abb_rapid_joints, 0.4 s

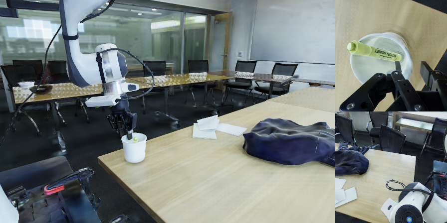R joints 28 33 8 -127 -35 154 42, 430 294 83, 9 -17 -98, -38 90 -19, 36. Camera 99 -389 413, 59 75 -29, 79 -62 1
MoveAbsJ [27.5,32.9,7.8,-127.0,-34.9,153.5,42.0], vmax, fine, tool0;
g_MoveTo 36.3;

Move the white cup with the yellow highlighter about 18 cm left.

MoveAbsJ [25.5,23.5,12.4,-130.0,-28.5,146.5,37.7], vmax, fine, tool0;
